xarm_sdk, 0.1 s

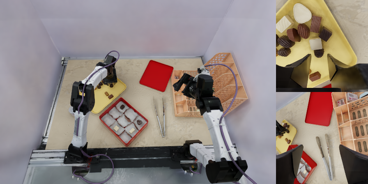R 309 -261 251, 82 11 -56, -17 -89 -42, 87. L 489 167 37, 38 6 -92, 16 -99 0, 41. Camera -144 10 979, 51 -3 -86, -3 -100 2
right.set_servo_cartesian([308.6, -261.3, 251.4, -142.7, -45.6, -39.2])
right.set_gripper_position(850)
left.set_servo_cartesian([488.7, 167.3, 36.9, -179.9, -22.4, 9.0])
left.set_gripper_position(403)

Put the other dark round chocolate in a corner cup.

right.set_servo_cartesian([308.7, -261.1, 251.4, -142.7, -45.6, -39.2])
left.set_servo_cartesian([490.3, 168.6, 25.5, -180.0, -22.5, 9.0])
left.set_gripper_position(398)
